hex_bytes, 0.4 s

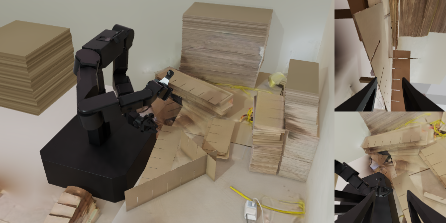R -10 886 1481, 27 53 80, 79 35 -50, 48. L -68 1243 1633, 86 11 -49, 8 -99 -7, 39. Camera 1274, 0 56 83, 100 0 0

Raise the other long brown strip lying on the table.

80A7F581A8147FA7FD8128077CE7FE7C686579C997
